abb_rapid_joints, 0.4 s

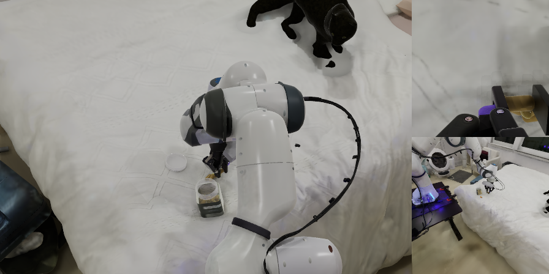R joints -19 51 1 -97 -3 147 -36, 629 -199 42, 0 0 -100, -33 94 0, 26. Camera -607 420 1454, 67 -31 -68, -42 -91 0
MoveAbsJ [-19.1,51.0,1.4,-96.6,-2.9,146.7,-35.8], vmax, fine, tool0;
g_MoveTo 26.0;

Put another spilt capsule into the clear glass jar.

MoveAbsJ [-11.5,36.7,-5.0,-109.3,-1.4,147.9,-14.4], vmax, fine, tool0;
g_MoveTo 0.1;
